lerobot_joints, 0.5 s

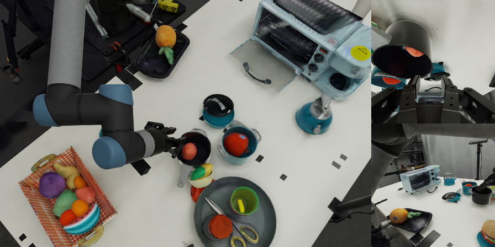R joints -226 -45 57 -69 -58 39, 646 -284 133, 6 71 -71, -100 9 0, 35. Camera 928 -550 971, -31 34 -89, 74 67 0
{"j1.pos": -225.9, "j2.pos": -44.7, "j3.pos": 57.5, "j4.pos": -69.4, "j5.pos": -57.7, "j6.pos": 39.4, "grip.pos": 41}

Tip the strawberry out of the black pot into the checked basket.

{"j1.pos": -224.7, "j2.pos": -44.1, "j3.pos": 64.2, "j4.pos": -77.3, "j5.pos": -57.1, "j6.pos": 40.5, "grip.pos": 41}
